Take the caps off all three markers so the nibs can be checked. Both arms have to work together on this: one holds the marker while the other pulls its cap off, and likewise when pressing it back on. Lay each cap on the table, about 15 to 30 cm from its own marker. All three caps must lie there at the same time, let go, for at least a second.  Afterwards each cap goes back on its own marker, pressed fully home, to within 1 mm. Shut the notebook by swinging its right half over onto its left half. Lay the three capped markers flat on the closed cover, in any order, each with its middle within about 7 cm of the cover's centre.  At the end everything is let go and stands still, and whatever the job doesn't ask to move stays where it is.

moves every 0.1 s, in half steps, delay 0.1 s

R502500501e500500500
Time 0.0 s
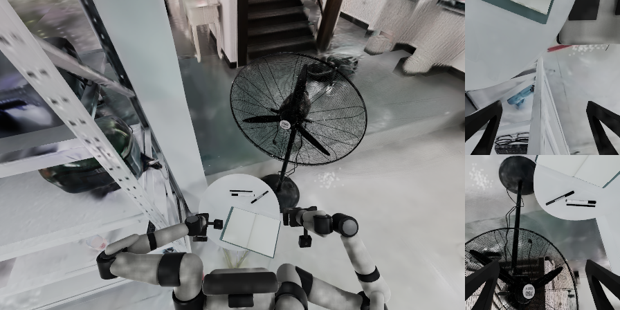C550 R559709340495582558400498494090e604708257 L453767341500600500501500400089e399679288

R507496506501504504500e500502500
R513492512499508510500e499504502
R522488519499514516500e501508504
R528482525500518523500e499510504
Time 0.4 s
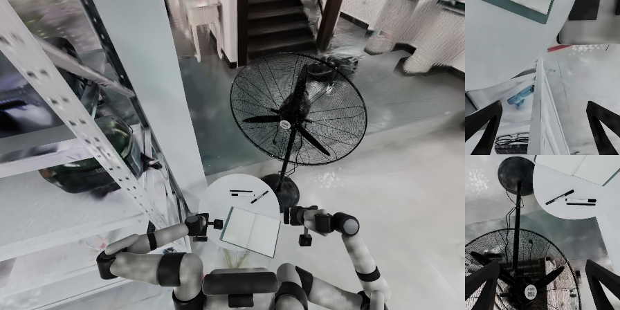C550 R560709342493582557400494497090e604708258 L453767341500600500501500400089e399679288

R535476531500520527500e501512504
R541474537501524532500e500514506
R547474539502526536500e500518508
R552476542501528540500e499520510
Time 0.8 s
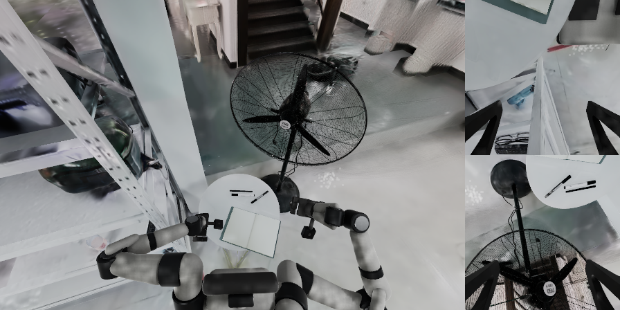C550 R568705349485580558405472513090e604711259 L453767341500600500501500400089e399679288

R559476547500530544500e498522514
R562478552499530548500e499522518
R567482555499530552500e496526522
R568488558499530554500e495528524
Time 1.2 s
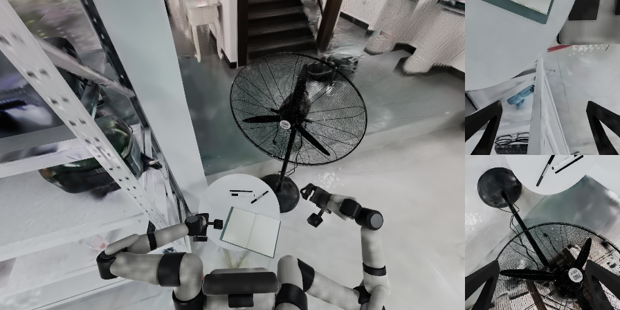C550 R578702358473575560420447530090e603715262 L453767341500600500501500400089e399679288

R568496560496530555500e493528529
R562504564496530557500e492528533
R556514571493528558500e491528539
R547526574491526560500e488528547
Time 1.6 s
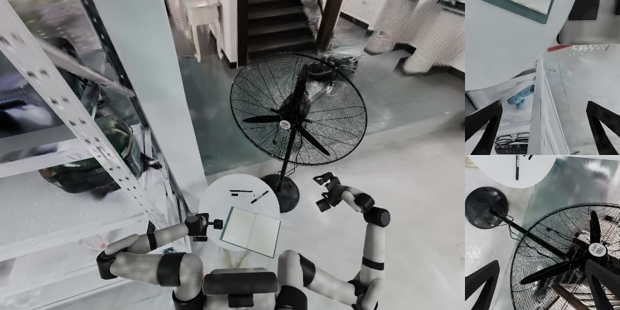C550 R592705372457563565460422548090e602721269 L453767341500600500501500400089e399679288

R533536580487522559500e485524552
R517544584485520558500e483522558
R499552589482516555500e480518561
R477556593478512552500e478514567
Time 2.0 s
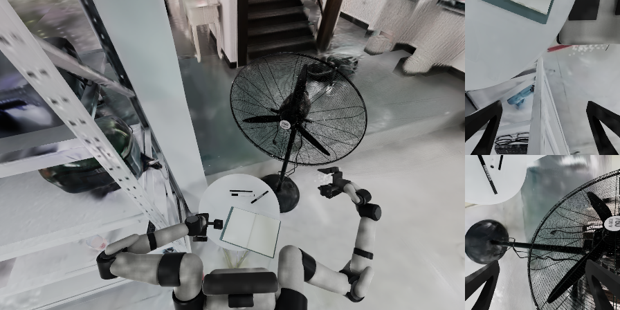C550 R596714387444552565495420560090e599725278 L453767341500600500501500400089e399679288

R453562595476510547500e475508570
R431562592473506542500e471504571
R411564589470502537500e468498572
R392564583468500530500e466492573
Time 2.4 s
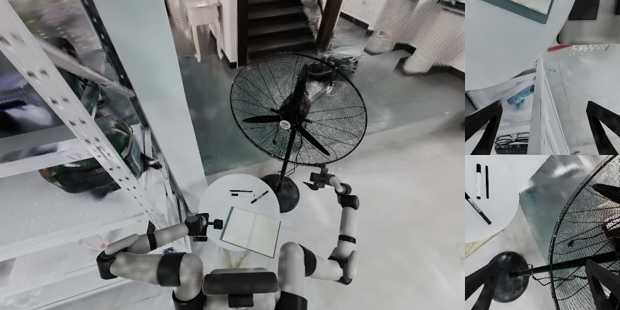C550 R586730404433545559523438575090e594726291 L453767341500600500501500400089e399679288

R374560573468496524500e464486573
R363556562468492516500e460480572
R360554550468492509500e459476569
R358550537470492502500e458472565
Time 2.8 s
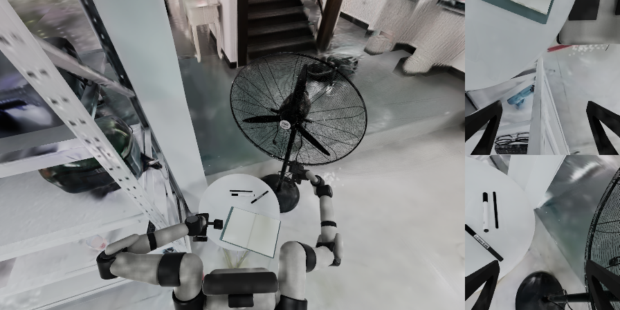C550 R561746417424548545528462588090e587724304 L453767341500600500501500400089e399679288

R362548524472490496500e457468560
R370548510474488490500e456464556
R383546501475490484500e458462550
R397542495479490479500e457460546
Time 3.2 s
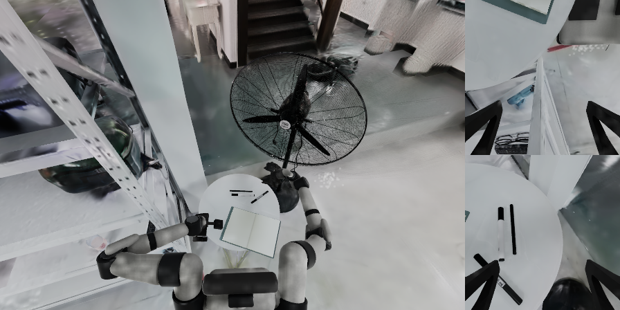C550 R534759420424559528521481596090e579718315 L453767341500600500501500400089e399679288

R413536491482490476500e458460542
R431534488486492475500e460462536
R445530488489494474500e464464529
R458528486491494474500e465466525
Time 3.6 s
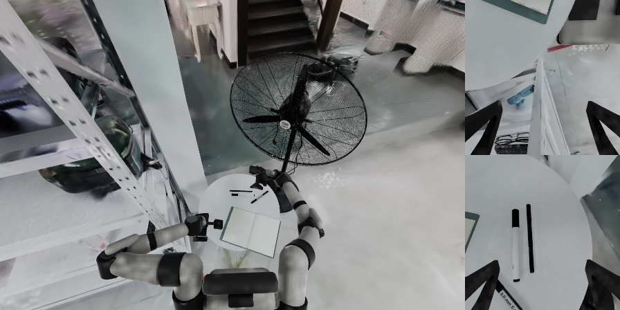C550 R517770417436575514512492599090e571710323 L453767341500600500501500400089e399679288

R470524489493494475500e468468522
R479518492497494476500e472472519
R487514494498496479500e477476514
R493508496499498483500e483480509
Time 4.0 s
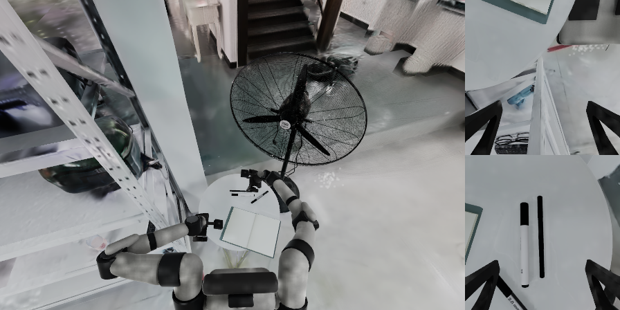C550 R513775414448585508507495600090e566706327 L453767341500600500501500400089e399679288

R497506497500500487500e488484507
R500504500500500492500e493490504
Re495494503
hold
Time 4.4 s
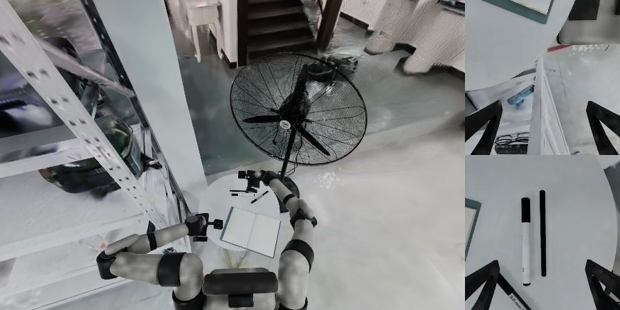C550 R512776414453588508507494600090e564703328 L453767341500600500501500400089e399679288

hold
hold
hold
hold
hold
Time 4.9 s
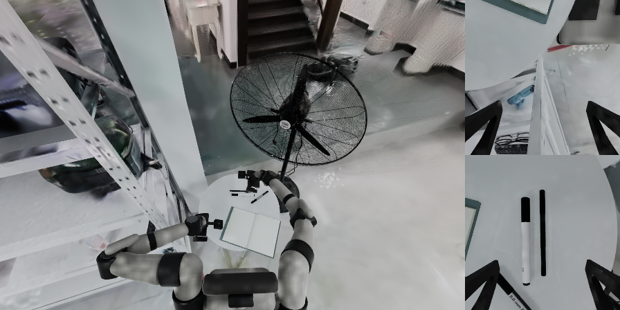C550 R512776414453588508507494600090e564703328 L453767341500600500501500400089e399679288

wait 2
R500508500501500498460 L510502509506502495460
R498516501501500496460 L520504518512504489460
R496540501503500490460 L544512540524510476461
R493558502504498487468 L562518552530514467481
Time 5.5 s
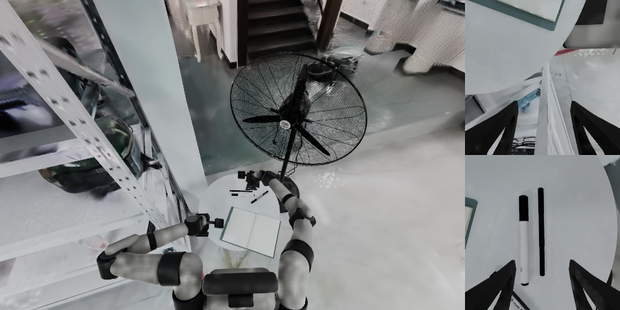C550 R513777415456589510507493599047e562704329 L456768345506600507498507400047e398680288

R490570499504498487485 L579524565540518457500e502526509
R488574497503498488500 L587528574545520453500e506538516
R487560496502498494500 L586524577547518455500
R487544496 L591516575547520455500
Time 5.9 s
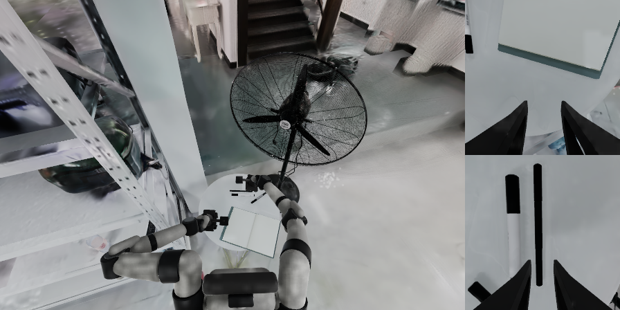C550 R513790415465593512506489599023e555707330 L472771358536587532492537408035e398687289

R492526500 L568518551533516466500
R496522499 L548518535522510475500
R495518496 L534508525515506484500
R495516496 L523504519511504491500
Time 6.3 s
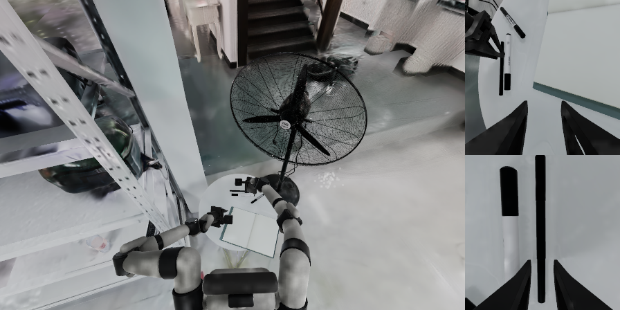C550 R512795415466593512506489599023e551710330 L484774369557569545494558419035e400699293

R494510498 L514502508506504495500
R497508497 L508500507504502495500
R497508495 L505498506
R497508495 L503500503
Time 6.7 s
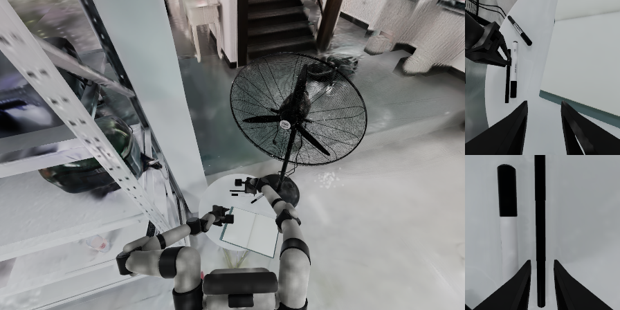C550 R512796416465593513506489599024e550710331 L486774370561565546495561421035e401702294

R497508495
R497508495
R497508495
R497508495
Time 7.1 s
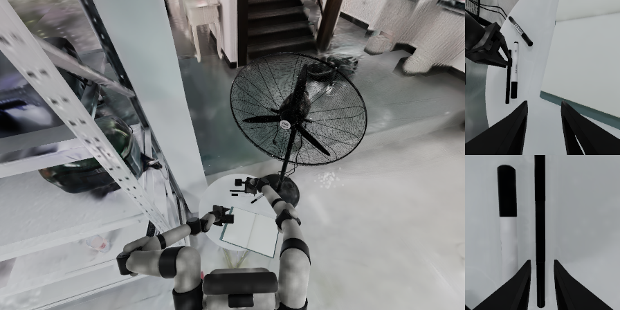C550 R512796416465593513506489599024e550710331 L487774371561564546496561421035e401702294

R498508493
R497508495
R499506496
R497506495
R499506496
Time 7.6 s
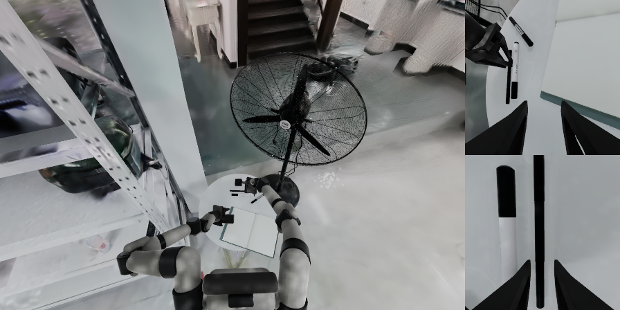C550 R512796416465593513506488599024e550710331 L487774371561564547496561421035e401702294

R499506496
R499506496
R499506496
R499506496
R499506496498500499476
R499506496498500499476
R501506498500500500489
R503504497500500500492
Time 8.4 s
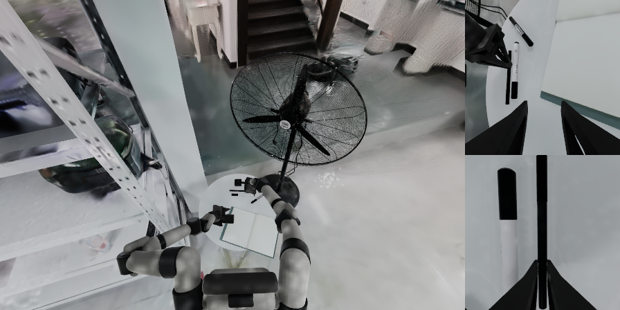C550 R511796416465593513506489599009e550710331 L487774371561564547496561421035e401702294

R503504497498500499492
R502504494498500499492
R503502497
R501502496
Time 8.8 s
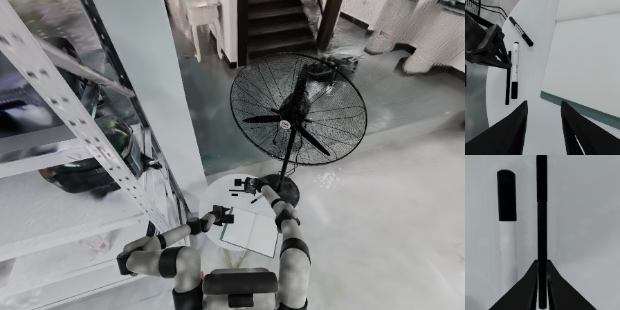C550 R511796416464593513506488599009e550711331 L487774371561564547496561421035e401702294

R501496496
R501490496
R504480499
R505468504
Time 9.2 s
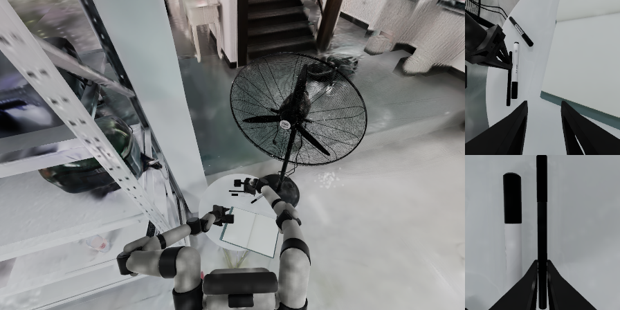C550 R510796415464593512505489599009e551710330 L487774371561564547496561421035e401702294

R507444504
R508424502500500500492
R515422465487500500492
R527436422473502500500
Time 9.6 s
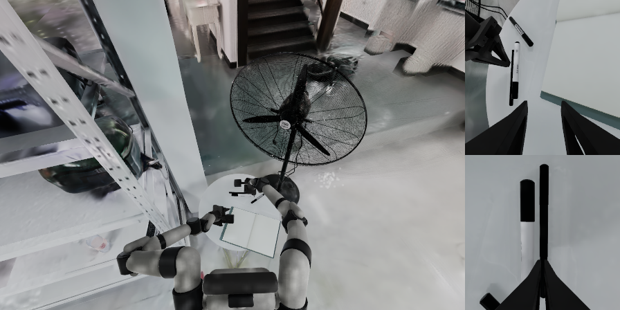C550 R510788409464593506505495600000e560707328 L487774371561564547496561421035e401702294

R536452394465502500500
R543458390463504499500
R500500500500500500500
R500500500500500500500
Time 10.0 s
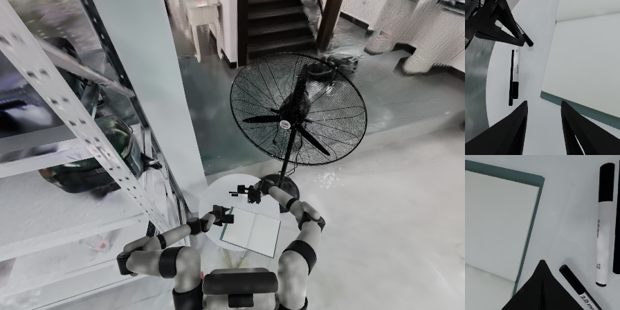C550 R517786391464593487507516598000e571701324 L487774371561564547496561421035e401702294

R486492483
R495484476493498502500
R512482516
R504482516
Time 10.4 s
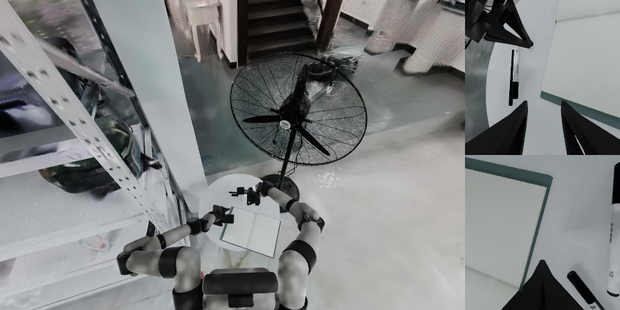C550 R514787387463591483505520598000e570702324 L487774371561564547496561421035e401702294

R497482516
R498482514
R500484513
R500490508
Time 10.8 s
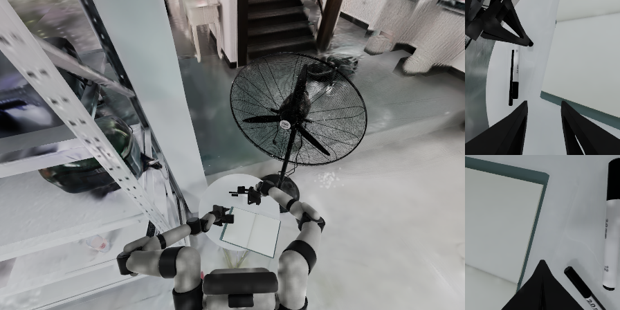C550 R515786389463592485506519598000e571702324 L487774371561564547496561421035e401702294

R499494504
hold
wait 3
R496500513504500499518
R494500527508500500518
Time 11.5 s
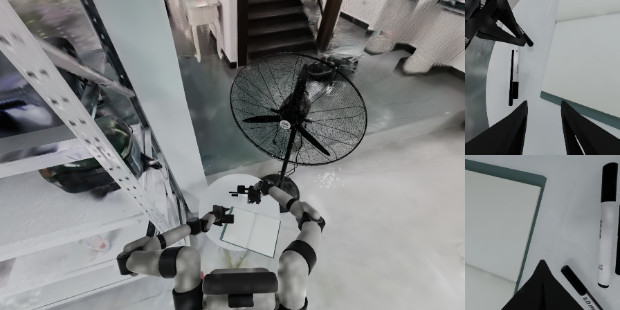C550 R515785389463592485506518598002e570701325 L487774371561564547496561421035e401702294

R488500563519500499515
R480502588525498499500
R475504586525498499500
R471506571521498500500
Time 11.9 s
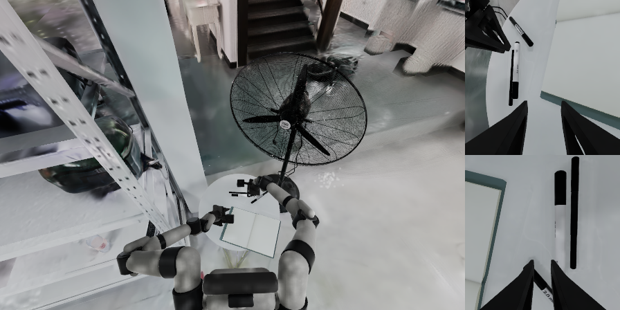C550 R514784406465594501507502600017e563703328 L487774371561564547496561421035e401702294

R477522543515498500500
R484532525508498500500
R490534505
R494530498
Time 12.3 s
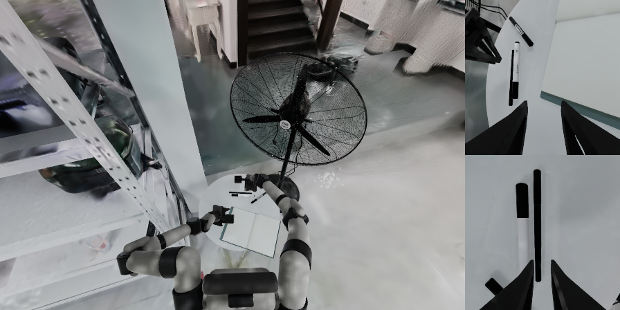C550 R512786413466594508507494600017e556705330 L487774371561564547496561421035e401702294

R492522498
R495518496
R497516495
R497514497
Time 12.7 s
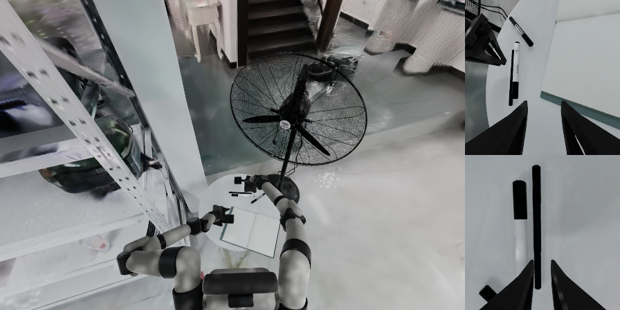C550 R511789413465594508507494600017e554706330 L487774371561564547496561421035e401702294

R499512498
R497508497
R497506497
R497506497
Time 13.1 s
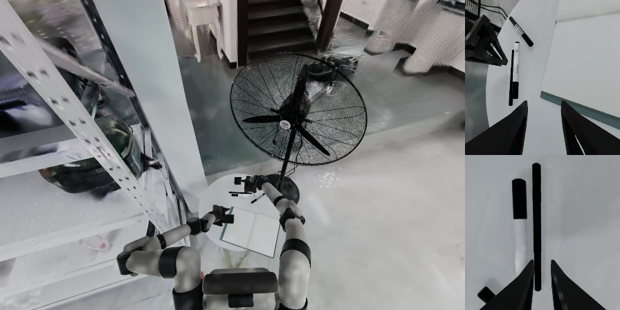C550 R511790413465594508507494600017e554707330 L487774371561564547496561421035e401702294

R497506497
R499506498
R501504498
hold
hold
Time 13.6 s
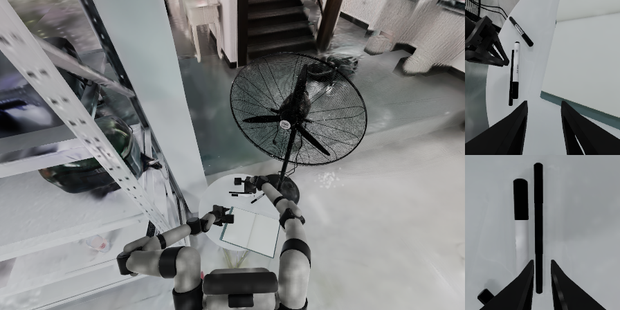C550 R511791413465593507506495600017e554707330 L487774371561564547496561421035e401702294

hold
R496506499
R494514498
R495520496
R497522497
R499516498
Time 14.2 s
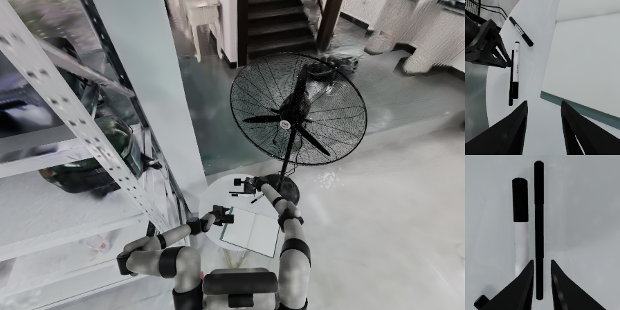C550 R510794413465593508506494600017e552708330 L487774371561564547496561421035e401702294

R498512499
R498510499
R498508499
R498506499
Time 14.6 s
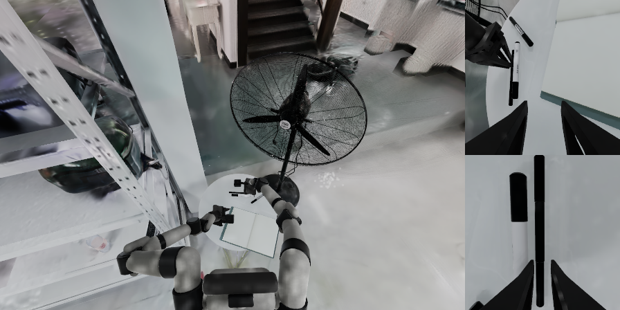C550 R510796413465593507506494600017e551709331 L487774371561564547496561421035e401702294

R498504501
R498504501
R499504502
R499504502
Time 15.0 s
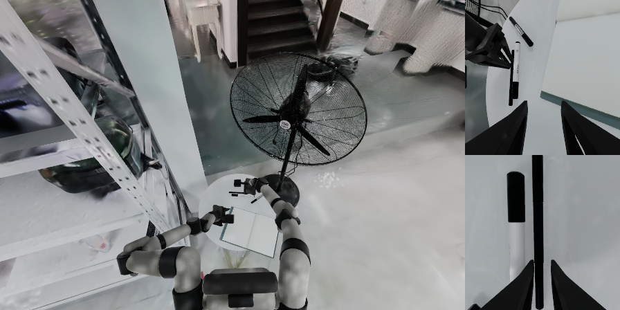C550 R510796413465593508506494600018e550710331 L487774371561564547496561421035e401702294

R498504499
R499504496
R499504496
R499504496
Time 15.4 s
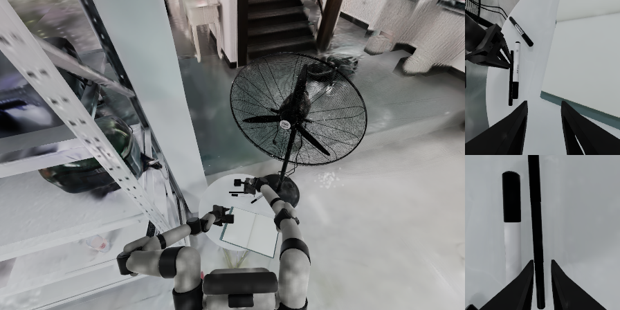C550 R510796414465593508507494600018e549710331 L487774371561564547496561421035e401702294

R497504495
R499504496
R499502498
R499502498
R499504496
R499502498
hold
R499502498
R499502498
R499502498499500502482
R499504498499500502482
R501504502502502501492
R503504503502502501492
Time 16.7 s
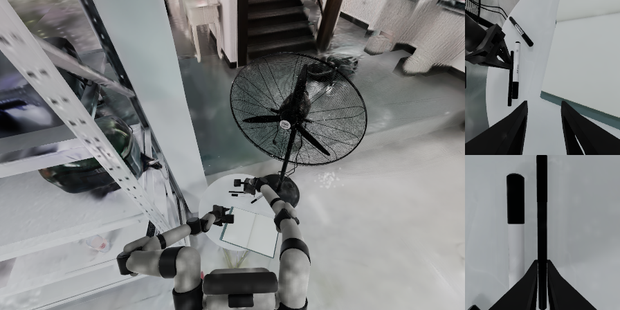C550 R510796413464593507506495600009e549710331 L487774371561564547496561421035e401702294

R504504501502502501492
R502504501
R504504501
hold
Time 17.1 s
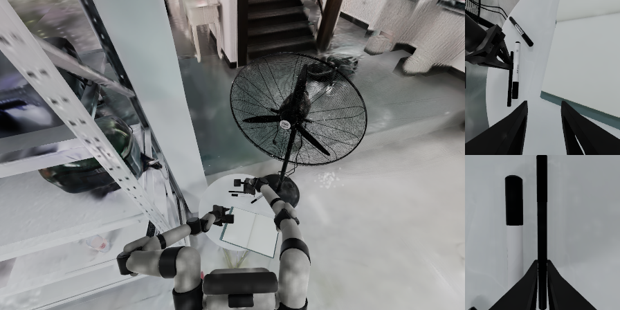C550 R510796414464593508506494600009e549710331 L487774371561564547496561421035e401702294

R504504499
R504504499
R504502499
R502502501
hold
R504504499
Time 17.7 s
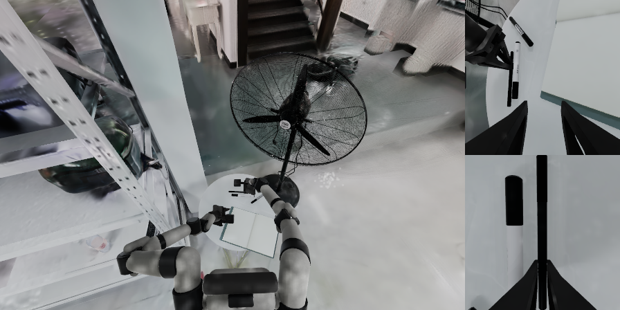C550 R510796414464593508506494600009e549710331 L487774371561564547496561421035e401702294

R504502499
R504502499
hold
R502500501
R500496500
R502490501
R502480499
R503468503
R507444504
R510424503501500498492
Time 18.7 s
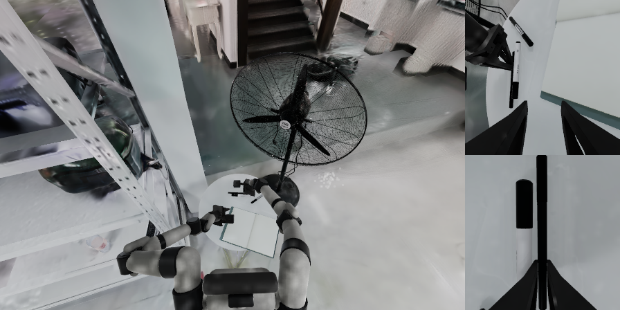C550 R509796411463593506506496600009e553709330 L487774371561564547496561421035e401702294

R521424464488500499492
R533440424475502499492
R543458396467502499492
R551462390465502498492
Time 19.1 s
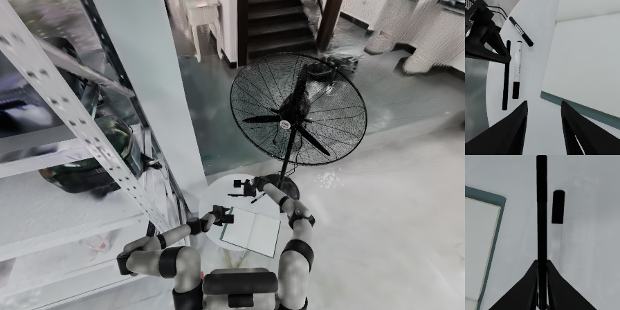C550 R510785399462592494506509599009e564703327 L487774371561564547496561421035e401702294

R544462400469500499492
R535458417475500499492
R525466443484500499492
R519472458488500499492
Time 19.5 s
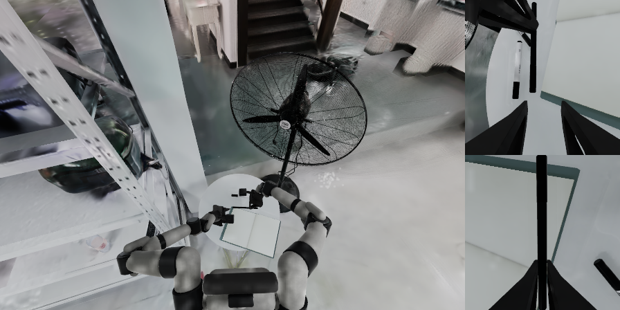C550 R517782378462589474506531595009e575697322 L487774371561564547496561421035e401702294

R514476479494502498492 L514504502
R508478488496500499492 L529510507
R505482497 L550516508
R502484499 L560522509
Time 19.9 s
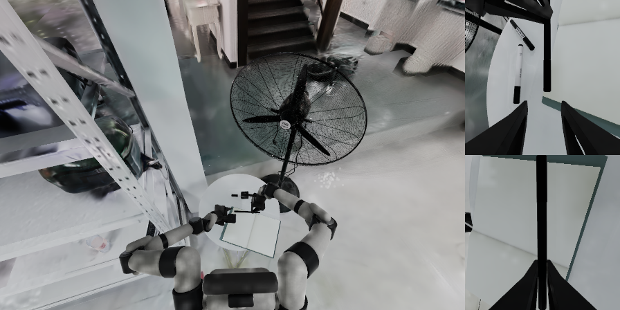C550 R519780372462587469506536593009e578695320 L490775372561563547496562422035e403705296

R503484505 L550518506
R502484507 L534514499
R502484509 L515510500
R502484509 L504512499
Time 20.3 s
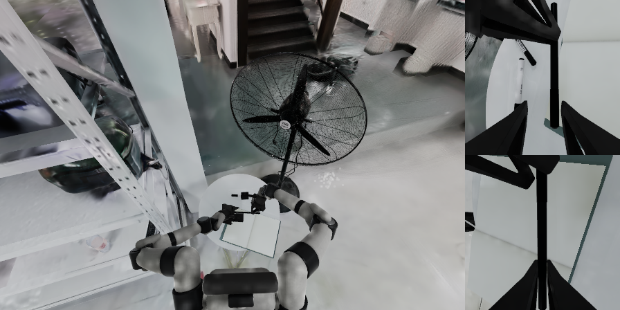C550 R519780371462587468506537593009e579695319 L499777374562562547496563422035e407711300

R502484509 L503510497
R500488506 L499508496
R501494502 L497506497
L497506497
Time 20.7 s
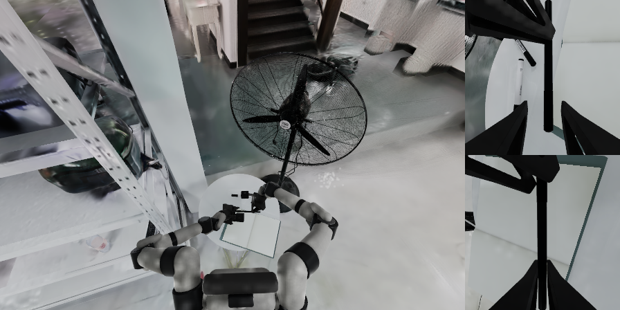C550 R519779372463587469506536593009e579694320 L500777374562563547496563422035e408712300

L497506497
L499504498
hold
hold
